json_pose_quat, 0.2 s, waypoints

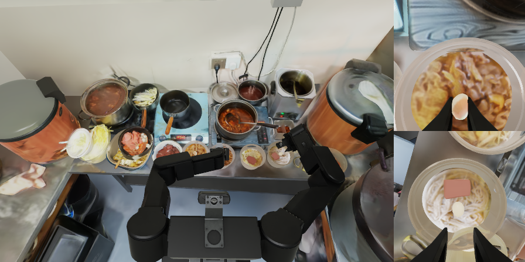R 497 -419 140, 0 17 -98, 92 38 6, 28. L 480 -69 84, 41 -13 -90, -3 -99 13, 15. Camera -86 38 1331, 50 2 -87, 2 -100 -1
{"right": {"position": [0.497, -0.419, 0.140], "rotation": [0.051, -0.554, -0.828, -0.072], "gripper": 0.028}, "left": {"position": [0.480, -0.069, 0.084], "rotation": [0.067, 0.975, -0.003, 0.210], "gripper": 0.015}}

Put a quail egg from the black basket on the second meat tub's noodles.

{"right": {"position": [0.497, -0.419, 0.139], "rotation": [0.056, -0.554, -0.828, -0.072]}, "left": {"position": [0.474, -0.075, 0.080], "rotation": [0.070, 0.976, -0.008, 0.204], "gripper": 0.025}}
